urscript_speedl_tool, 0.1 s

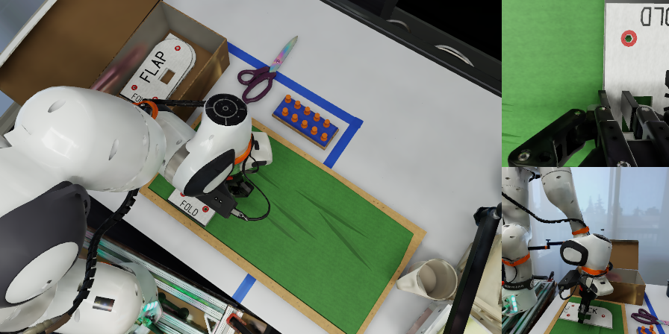R -110 1014 239, -11 98 -16, -81 1 58, 19. Camera 1051, -5 96 28, 100 5 0

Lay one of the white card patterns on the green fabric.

speedl(in_tool([0.000, 0.000, 0.000, 0.00, 0.00, 0.00]), a=5)
rq_move(254)
